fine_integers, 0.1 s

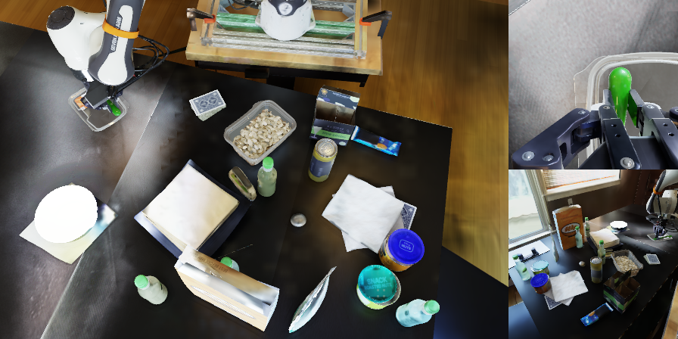R 314 -491 17, -2 1 -100, 75 -66 -2, 20. Camera 970 6 1001, -44 -5 -89, -10 99 0
31441,-49121,1714,-28462,-12846,183,2014

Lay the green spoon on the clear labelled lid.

31789,-49256,1398,-28579,-12900,-25,3336
